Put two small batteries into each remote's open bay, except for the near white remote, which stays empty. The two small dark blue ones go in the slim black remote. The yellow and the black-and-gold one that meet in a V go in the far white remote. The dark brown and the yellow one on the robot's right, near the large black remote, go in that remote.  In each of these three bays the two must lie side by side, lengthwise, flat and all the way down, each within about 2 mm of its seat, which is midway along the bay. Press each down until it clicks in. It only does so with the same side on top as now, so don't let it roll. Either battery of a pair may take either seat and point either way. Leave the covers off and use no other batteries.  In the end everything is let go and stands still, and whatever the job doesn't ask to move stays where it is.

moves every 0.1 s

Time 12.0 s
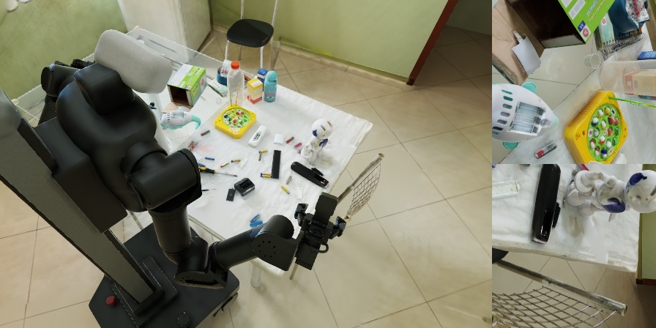C553 R560716373536558574590499457093e461709330 L384718514575560529537498407093e330697414

R500500500500500500460 L500500500500500500460
R500500500500500500460 L500500500500500500460
R500500500500500500460 L500500500500500500460
R500500500500500500460 L500500500500500500460
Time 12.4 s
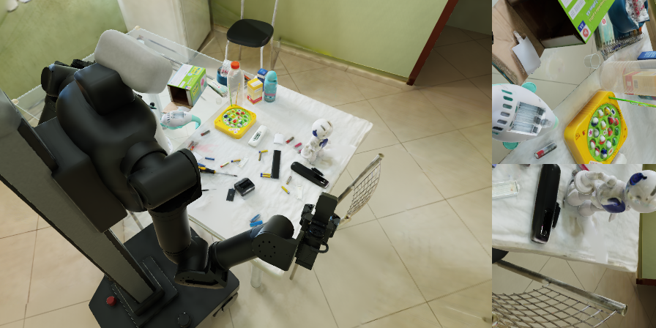C553 R560716373536558574590499457051e461709330 L384718514575560529537498407051e330697414

R500500500500500500463 L500500500500500500462
R500500500500500500473 L500500500500500500472
R500500500500500500486 L500500500500500500485
R500500500500500500495 L500500500500500500495
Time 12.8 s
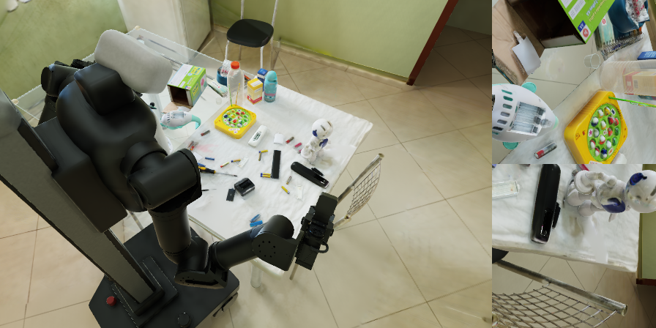C553 R560716373536558574590499457020e461709330 L384718514575560529537498407019e330697414

hold
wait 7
R500502503499500501500e501500500
R498506513498498503500e505500501
R495512526496497505500e510499503
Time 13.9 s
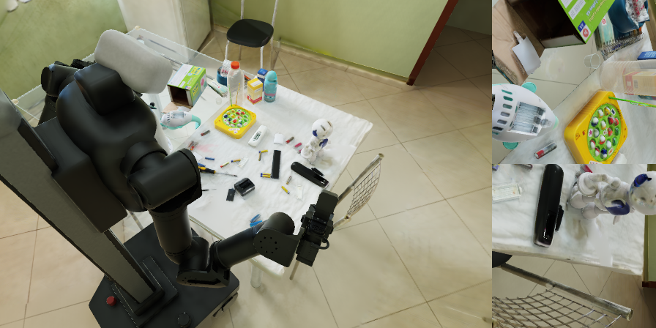C553 R560718376533560572591501458019e463709331 L384718514575560529537498407018e330697414

R492517537494496507500e514499504
R488521544492494508500e518498504
R484522545490494508500e520497505
R481523543488495507500e519496505
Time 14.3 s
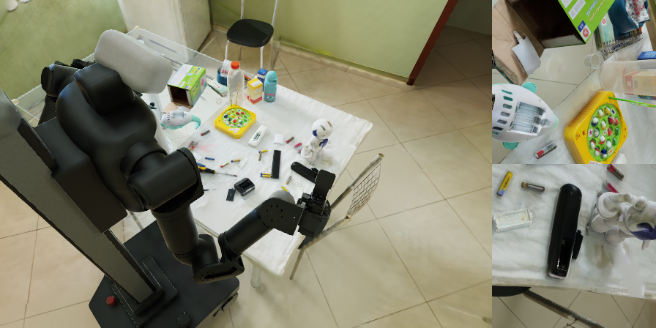C553 R556726389523571567592506461019e468708332 L384718514575560529537498407018e330697414

R479523539487495505500e519496505
R478521532487496503500e517496504
R479519525488497501500e514496503
R482516519489498500500e512496503
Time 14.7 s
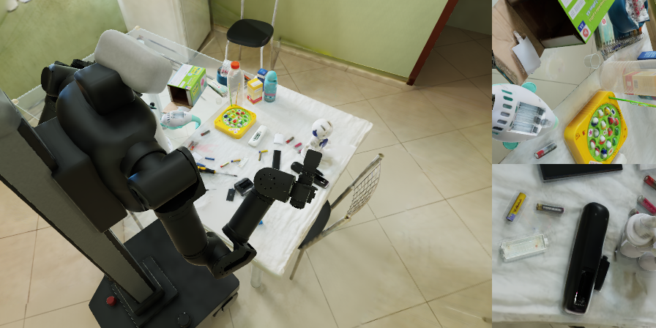C553 R547735402517584552593503464019e475707334 L384718514575560529537498407018e330697414

R487512513492498499500e509497502
R492507508495498499500e506498501
R497503502e503499500
hold
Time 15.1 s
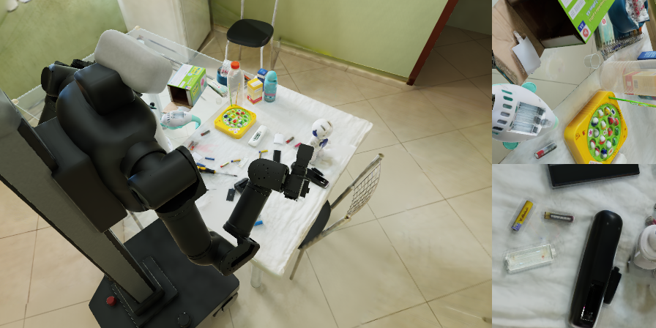C553 R544738405517587547594500465019e477706334 L384718514575560529537498407018e330697414

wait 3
R501500501e501500501
R501503505499497500500e503499503
R501506510497492500500e505499505
R501509515496488500500e509498508
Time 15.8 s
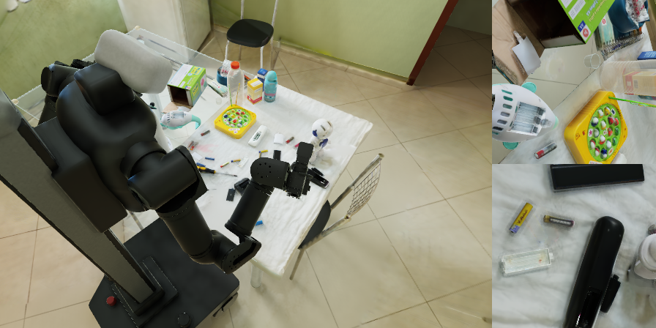C553 R544739408514588545596499472019e479706336 L384718514575560529537498407018e330697414

R502512519495486499500e511497509
R502514522494483499500e514495511
R501516525494480499500e516494513
R501516526493478499500e518493515
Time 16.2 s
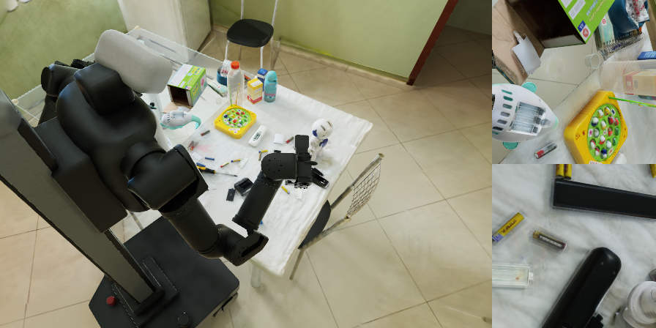C553 R544746417504592540600497499019e485703340 L384718514575560529537498407018e330697414

R501517525493477499500e519491516
R500516525494476500500e520490517
R500517524494476499500e520488517
R500515522495475499500e520487517
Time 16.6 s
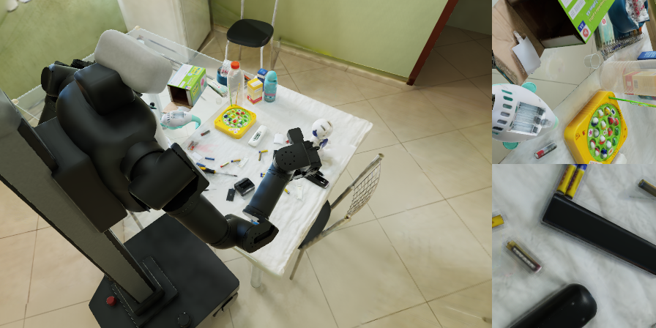C553 R544752426493594532595497530019e491700346 L384718514575560529537498407018e330697414

R500514519496475500500e520486517
R502512516496477500500e520484517
R502510513497478500500e520483516
R502507510498478500500e519483515
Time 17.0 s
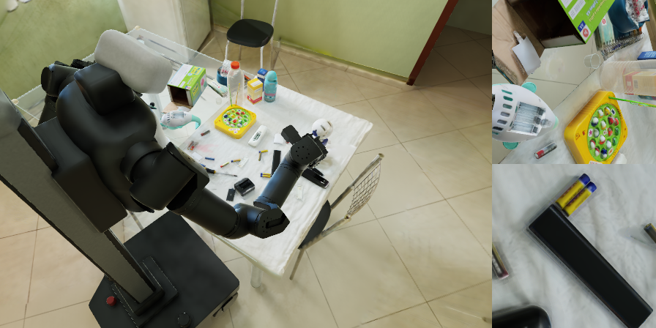C553 R543758433482596522576500565019e500693353 L384718514575560529537498407018e330697414

R504505505499480501500e517483513
R504503504500483501500e516483513
R505501502500485501500e514483511
R505499500500486501500e513484510
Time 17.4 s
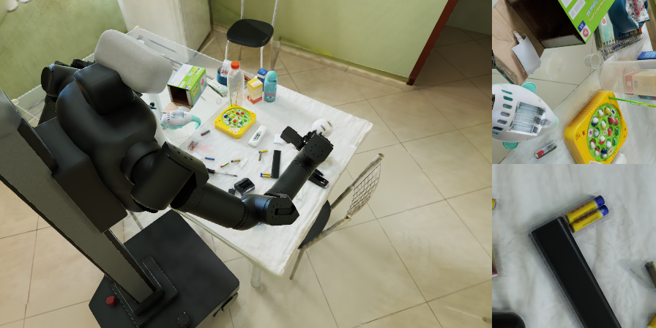C553 R543759434475596516556501583019e506687358 L384718514575560529537498407018e330697414

R506497499501489500500e511486508
R506497498501491500500e509488506
R504497498501493501500e507490506
R504497499501495500500e505492505
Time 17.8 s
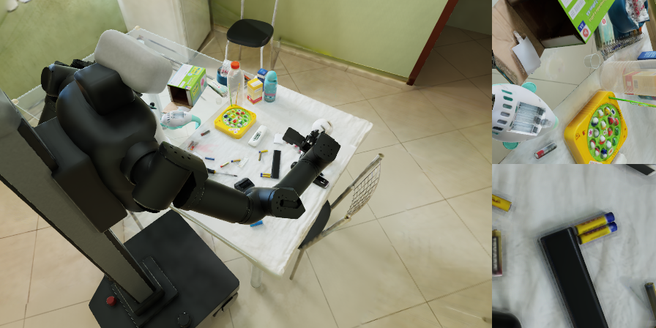C553 R545758433473595513546501589019e509682360 L384718514575560529537498407018e330697414

R502498500501497500500e503495502
Re501498502
hold
hold
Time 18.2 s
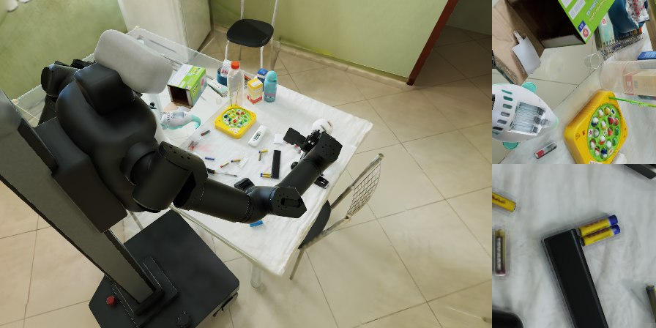C553 R546757433472595513544500590019e510681361 L384718514575560529537498407018e330697414

hold
hold
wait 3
R500502500500500500533
R499504500500500500533
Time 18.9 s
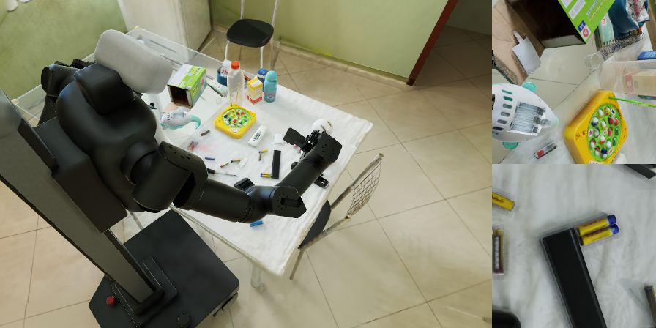C553 R545758433472595514544500590035e510681361 L384718514575560529537498407018e330697414

R498504500500500500525
R498504501500500500509
R498505501
R498505500
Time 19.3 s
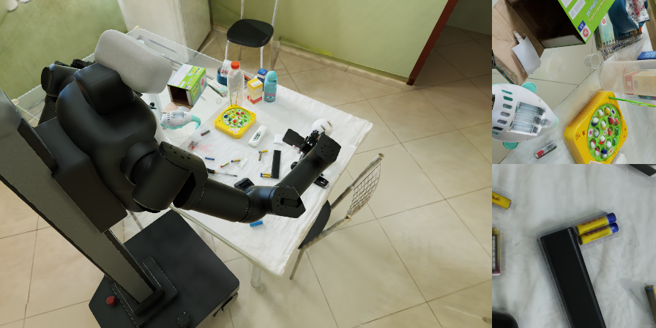C553 R545759434472595514544500590051e510682361 L384718514575560529537498407018e330697414

R498505500e503497498
R498505500e504496498
R501502498
R500502499
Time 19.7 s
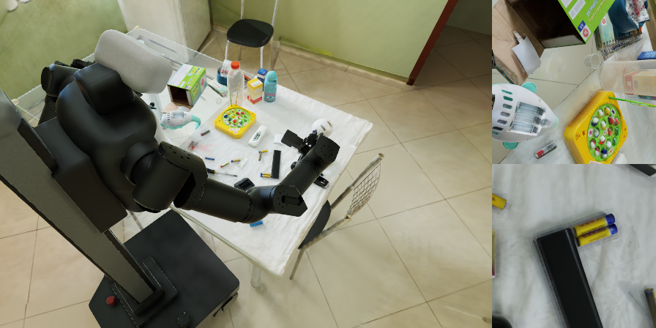C553 R544761434472595514544500590051e510681361 L384718514575560529537498407018e330697414

R500503500
R499504500
R498505500
R498505500
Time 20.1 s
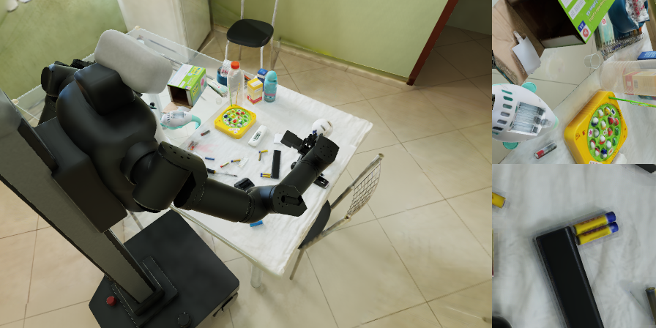C553 R544762434472595514544500590051e510681361 L384718514575560529537498407018e330697414

R498505499
R498505500
R498505500
R498503500
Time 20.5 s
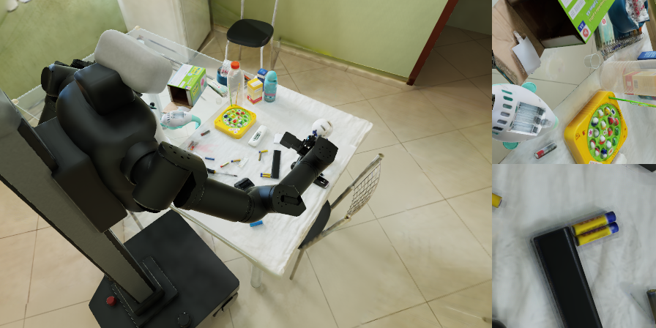C553 R543764434472595514544500590051e510682361 L384718514575560529537498407018e330697414

R499503499
R499504499e503496499
R499505499e503496500
R502505497
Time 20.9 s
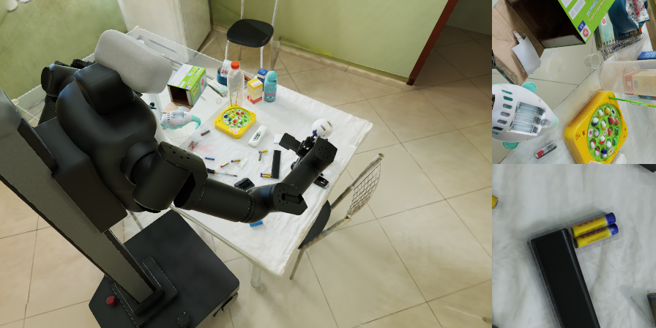C553 R542765434472595514544500590051e510681361 L384718514575560529537498407018e330697414

R501503499
R500503500
R500504501
R501503500
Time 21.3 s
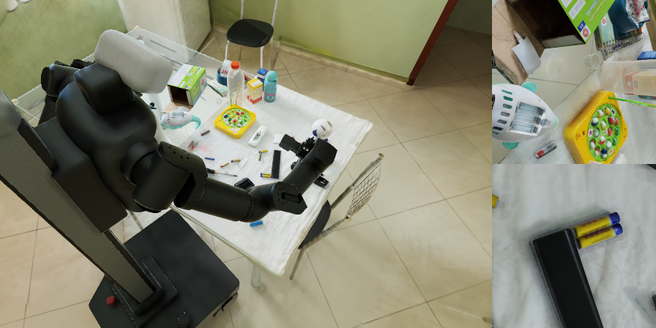C553 R542767434472595514544500590051e510681361 L384718514575560529537498407018e330697414

R501503500
R500504500
R499504499
R500500500
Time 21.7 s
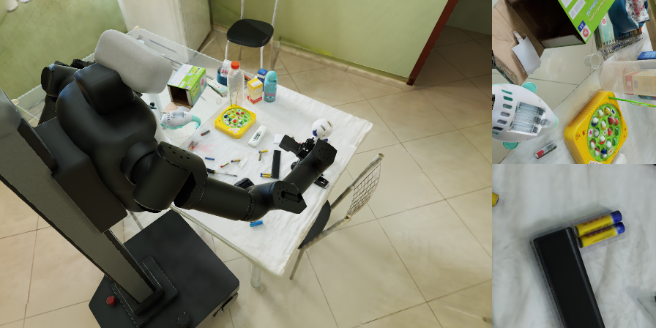C553 R543768434472595514544500590051e510681362 L384718514575560529537498407018e330697414

R500500500
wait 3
R500497500
R500494501
R501495500
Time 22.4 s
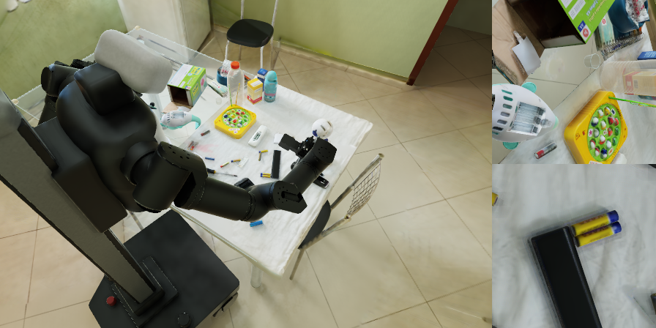C553 R542766435472595514544500590051e510681362 L384718514575560529537498407018e330697414

R501498499
hold
hold
hold
R501500499500500500460
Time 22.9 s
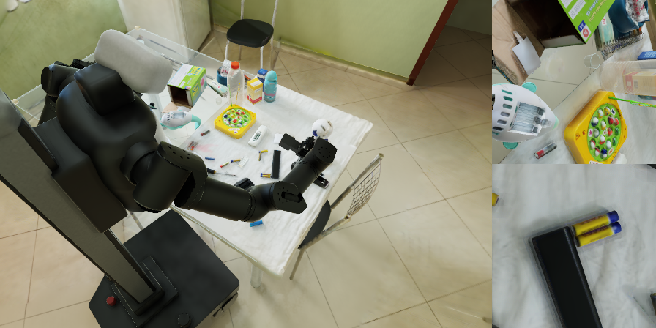C553 R543766434472595514544500590047e510681362 L384718514575560529537498407018e330697414

R501500500500499500460
R501500500500499500460
R500500501500500500476
R499500501500500500489
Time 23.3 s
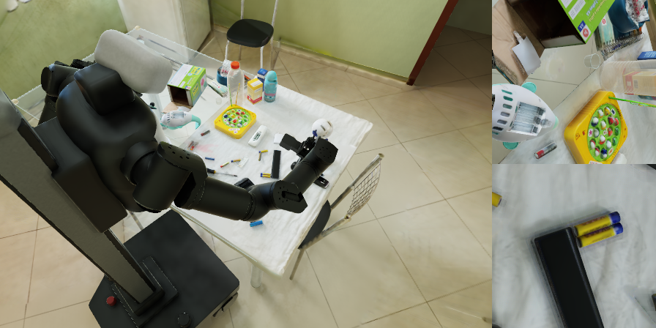C553 R543766434472595514544500590000e510680362 L384718514575560529537498407018e330697414

hold
hold
hold
R500494500
R500488500
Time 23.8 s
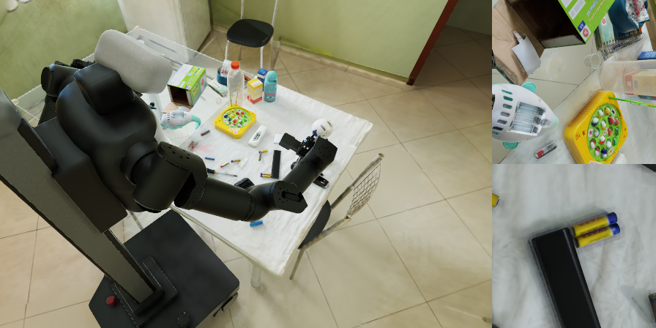C553 R542765434472595513543500590000e510681362 L384718514575560529537498407018e330697414

R503486500500505500500
R505487499500511500500
R504491499500515500500
R503494500500517501500
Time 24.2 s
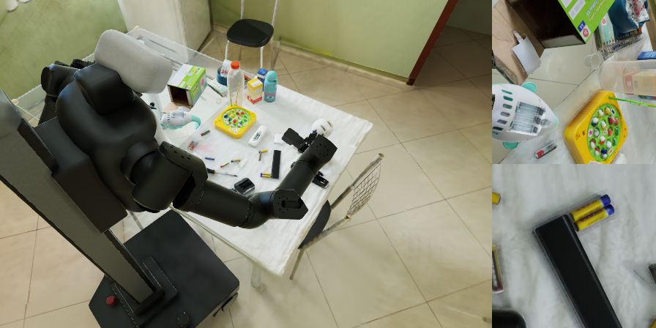C553 R544760435475595517558501581000e510683356 L384718514575560529537498407018e330697414

R503496500500518501500
R505496500501518500500
R505496500501518500500
R505496499500518500500e498503491
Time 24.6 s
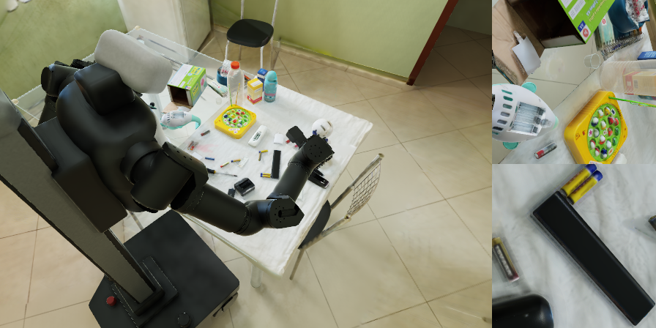C553 R546759435479595523576501565000e508686352 L384718514575560529537498407018e330697414

R505495500500518500500e499502494
R505495500500517500500
R505496501500518501500
R505495501501518501500
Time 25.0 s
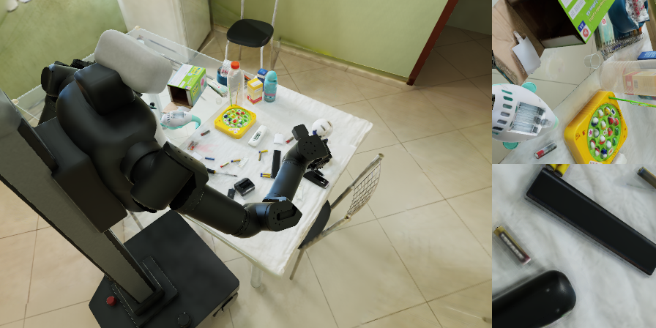C553 R549758434486595528592502539000e506688351 L384718514575560529537498407018e330697414

R505495502501518500500
R505495501500518500500
R504495502501518501500
R505495502501518500500
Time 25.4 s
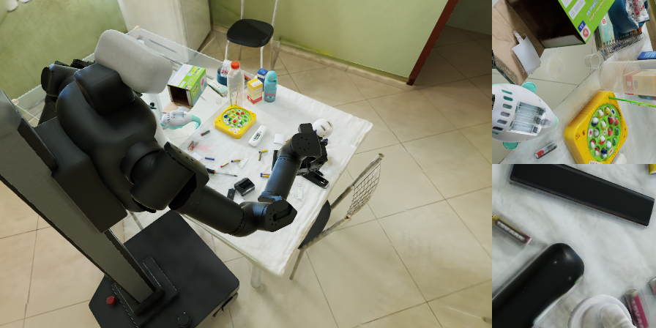C553 R551756435493595530599502516000e504690353 L384718514575560529537498407018e330697414

R505496501500519500500
R504495502501518501500
R503496502501510501500
R502497501
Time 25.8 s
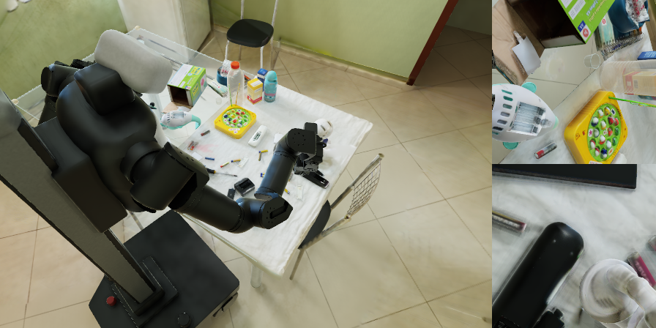C553 R553755435499595532600503494000e501692357 L384718514575560529537498407018e330697414

hold
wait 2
R500501503500504499500e496503505
R497505508500511498500e485508518
R489511514499518499500e472513532
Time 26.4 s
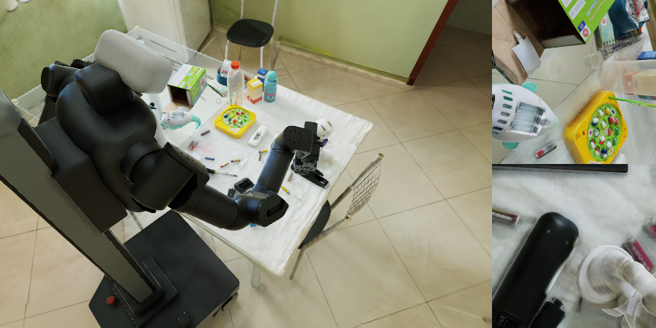C553 R553756436506595530598500482000e498693361 L384718514575560529537498407018e330697414

R479515512498523501500e464513539
R474514509497522502500e465510536
R479511504498515502500e475505524
R490505502499506501500e489502509
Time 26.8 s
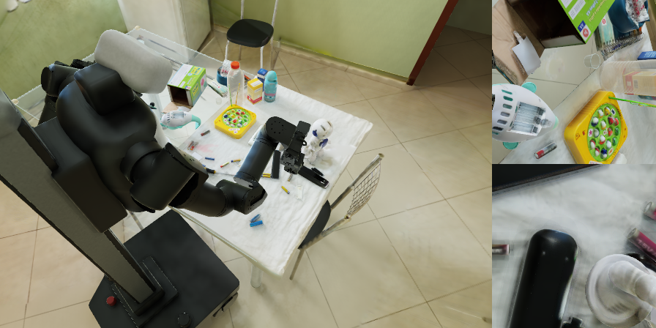C553 R545760440512596525591500458000e486697374 L384718514575560529537498407018e330697414

R498502498
hold
hold
hold
R501502500500500500518
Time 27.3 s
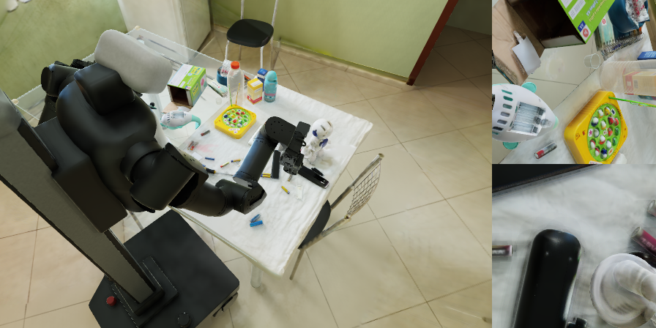C553 R545761439512596524590500457001e486697374 L384718514575560529537498407018e330697414

R501503500500500500518
R500505501501500500516
R499505501501500500507
R498506501
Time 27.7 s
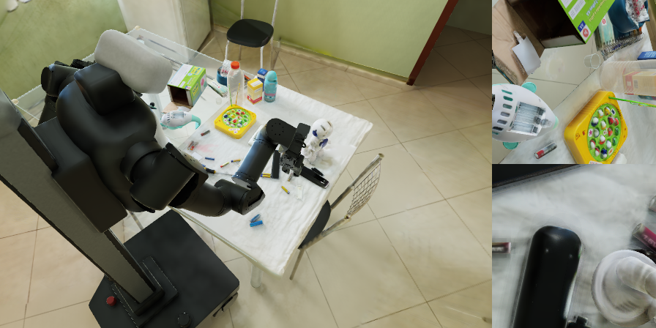C553 R546762439512596525590499457018e485697374 L384718514575560529537498407018e330697414

R499505502500501501500
R499505501
R500504501
R500504501
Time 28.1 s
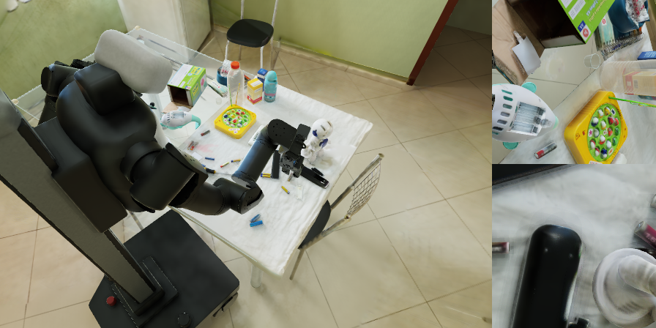C553 R546764439512596525590500456018e484697375 L384718514575560529537498407018e330697414

R499505501
R498506500
R498506500
R498505500
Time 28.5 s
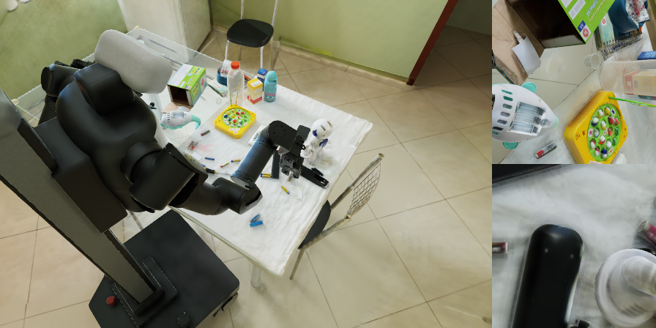C553 R546765439512596525590500456018e483697375 L384718514575560529537498407018e330697414

R498504500
R499505500
R499504500
R498505500
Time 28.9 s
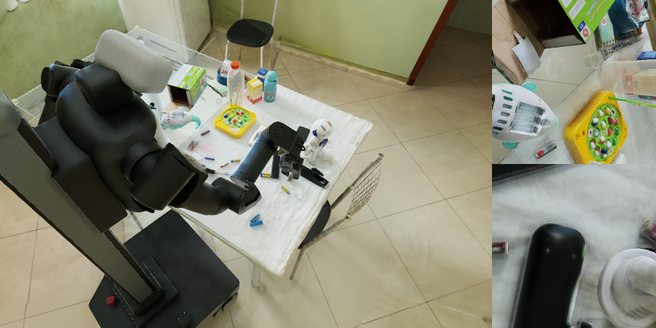C553 R546767439512596525590500456018e483698375 L384718514575560529537498407018e330697414

R499505501
R498504501e503500497
R499504500e504500496
R501503499
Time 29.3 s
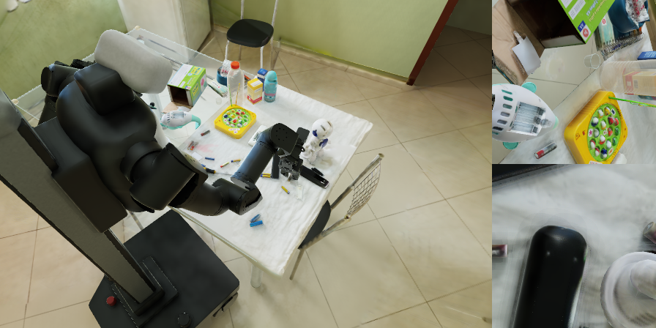C553 R545768440512596525590500456018e483698375 L384718514575560529537498407018e330697414

R500500500
R500500500
hold
hold
R500500500500500500482
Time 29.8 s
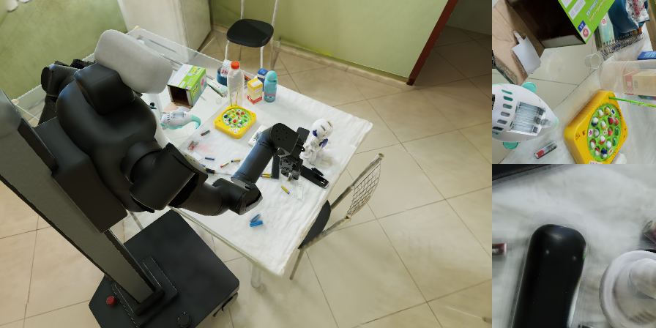C553 R545768440512596525590500456018e484698375 L384718514575560529537498407018e330697414

R500500500500500500482
R500500500500500500488
R500500500500500500492
R500500500500500500492
R500500500500500500492
R500495500
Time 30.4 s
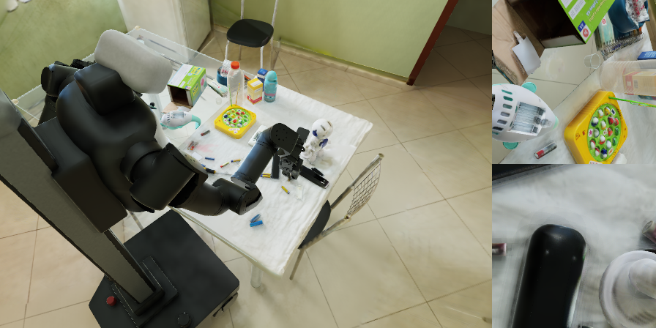C553 R545768439512596525590500456009e484697374 L384718514575560529537498407018e330697414

R500490500
R500490500500493499492
R500493499500487499492
R500497497500483499492
